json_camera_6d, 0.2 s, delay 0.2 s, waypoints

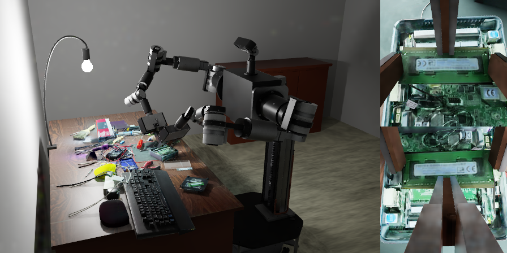R -154 95 1964, 38 92 -12, -75 22 -62, 0. L -134 97 1942, -45 56 69, 75 -18 63, 63. Camera 824, 0 -94 -34
{"right": {"position": [-0.154, 0.095, 1.964], "rotation": [0.540, -0.327, -0.776, -0.753, 0.224, -0.618], "gripper": 0.000}, "left": {"position": [-0.134, 0.097, 1.942], "rotation": [-0.482, -0.806, 0.344, 0.754, -0.181, 0.631], "gripper": 0.063}}

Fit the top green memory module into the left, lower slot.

{"right": {"position": [-0.154, 0.097, 1.965], "rotation": [0.545, -0.327, -0.772, -0.748, 0.226, -0.623], "gripper": 0.000}, "left": {"position": [-0.134, 0.096, 1.942], "rotation": [-0.481, -0.806, 0.345, 0.754, -0.180, 0.631], "gripper": 0.059}}
